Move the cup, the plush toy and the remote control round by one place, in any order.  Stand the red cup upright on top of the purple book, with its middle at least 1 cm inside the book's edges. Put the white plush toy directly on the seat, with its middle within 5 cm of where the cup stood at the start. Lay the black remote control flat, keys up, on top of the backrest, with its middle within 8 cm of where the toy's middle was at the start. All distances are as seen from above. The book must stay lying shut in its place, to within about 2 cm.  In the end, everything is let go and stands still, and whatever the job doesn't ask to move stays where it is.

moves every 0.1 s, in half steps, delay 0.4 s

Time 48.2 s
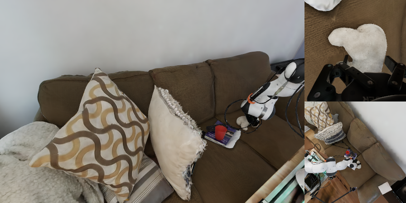C534 R700705497509593535492466594089e676560411

R493448481491494504500
R490416467485490508500
R486392456482486510500
R477382446478484513500
R467380440478482513500
R445402441478482513500
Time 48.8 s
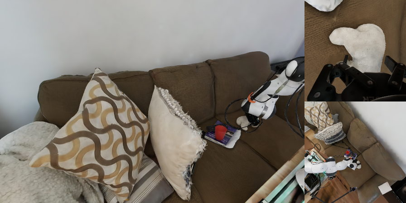C534 R700702496508594534492467594089e676556411

R428424447480482513500
R412454457482482512500
R404476467484482512500
R400492476486482509500
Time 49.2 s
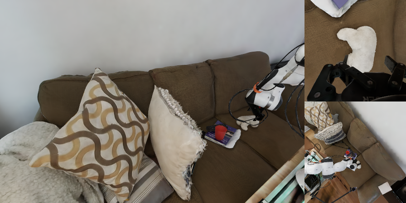C534 R698687492503596527489474596089e676539410

R400500484486484509500
R403504490488484509500
R404504494488486509500
R406502495486488509500
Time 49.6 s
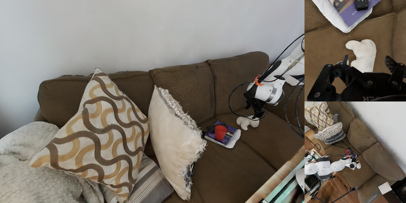C534 R686680486496598518485481597089e673528407

R407502497486490511500
R408500501486490511500
R409500505488488511500
R407502507488488511500
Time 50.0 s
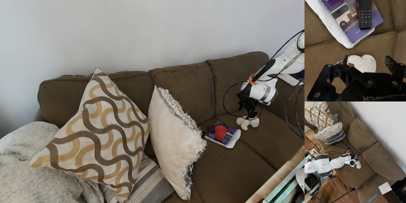C534 R672681482492599511478487597089e667527408

R410504509488488509500
R433504514492492508500
R440504516493492506500
R446506517494494508500
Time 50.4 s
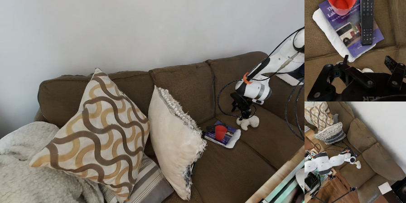C534 R659681479487599504474493596089e663526408

R449508518494494508500
R455510519495494505500
R459512520495494505500
R466514520497494505500
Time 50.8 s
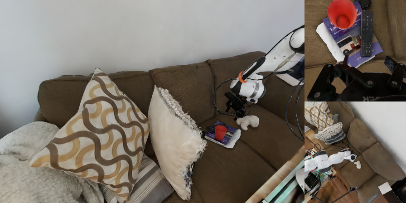C534 R648681478484599498471497596089e659526408

R468514522497496505500
R470516521497496505500
R470516521497496505500
R471516523497496505500
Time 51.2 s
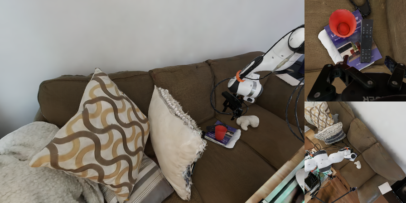C534 R643680477482598495469499595089e657526408

R472516523
R479516523
R485516524
R487516524
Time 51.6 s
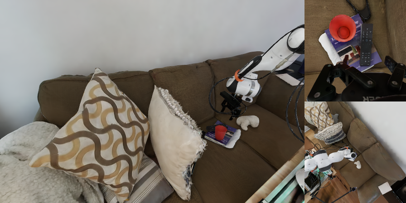C534 R640680476481598493468500595089e656526408

R489514525
R491512525
R493508524
R496502519
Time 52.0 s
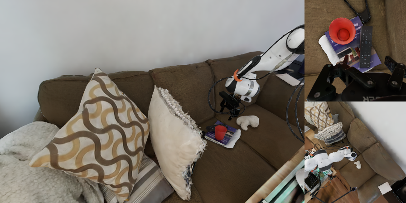C534 R638680476481598492467501595089e656527408

R499498513
R501494504
R502494500
R501496496
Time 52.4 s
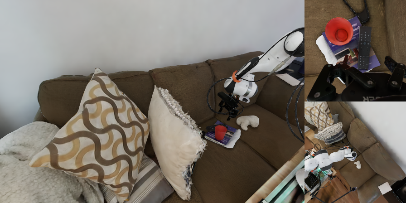C534 R637683478480598492467501594089e656530409

R501496494
R501496494
R501496494
R501496494
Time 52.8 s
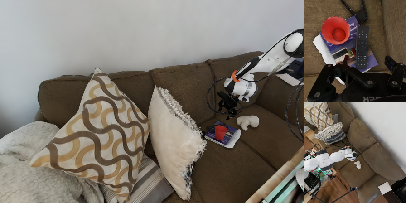C534 R637683480480598492467500594089e656531409

R501496494
R501496494
R501496494
R505522497504500489481
R508546500507500478481
R509570504509500477484
R504590507508500482494
R503600512507500488500
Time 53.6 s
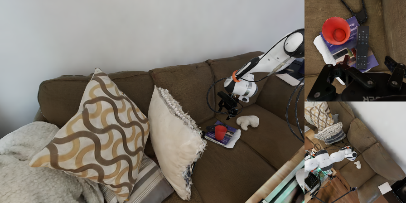C534 R636683480480598492467501594087e656531409

R507598521506502492500
R511578528507502494500
R511568530507502494500
R507558531507502494500
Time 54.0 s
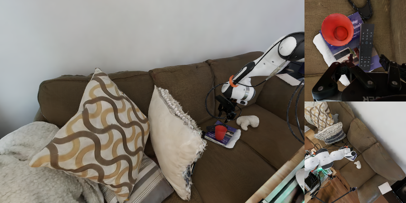C534 R636690477486599493466502594069e652535410

R505552530507500494500
R504542528507500494500
R504540526507500494500
R504538526507500494500
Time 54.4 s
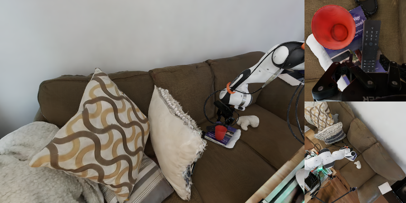C534 R637699476487599493467503594069e651543411

R504538524507500494500
R504538524507500494500
R503538522507500494500
R503538522507500494500
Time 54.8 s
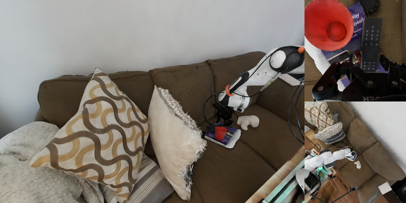C534 R637703477487599493467503594069e651547412

R503532522507500494500
R503526522507500494500
R505520521507500494500
R505518521507500494500
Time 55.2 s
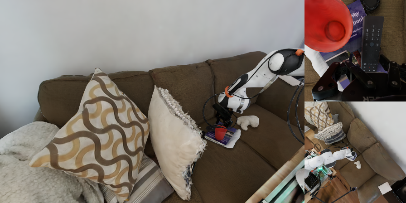C534 R637706477487599493467503594069e651550412

R504516518505500497500
R500512510
R501508506502500500460
R502502501500502500460
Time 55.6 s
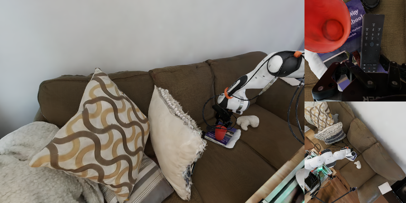C534 R637708478488599494467502594069e651552412

R502498501500502500460
R502496500500500500460
R499496496498500500460
R499496496498500500460
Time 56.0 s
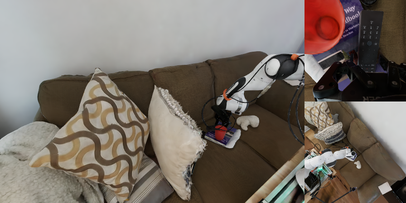C534 R637710480490599496467500594060e649555412

R499496496498500500460
R499496496
R499496496
R499496496
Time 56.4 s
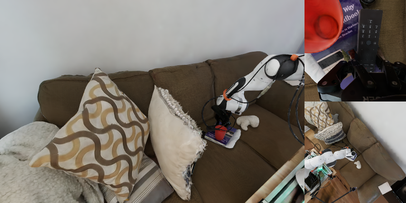C534 R638710480490599496467500594047e649555412

R499496496
R499496496
R499496496
R499496496
R499496496
R500496498
R500496498
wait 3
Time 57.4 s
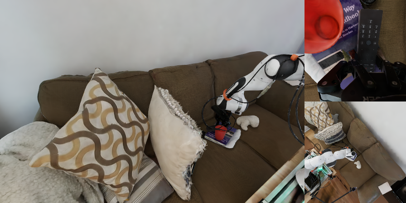C534 R638710480490599496467501594047e649555412

R500472502
R500446502
R500414500
R499388496
R495364495
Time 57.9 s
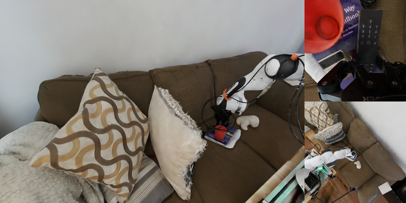C534 R638710480490599495467501594047e649554412

R492348494
R478342503502500501490
R468344512507498503490
R449356528512498506490
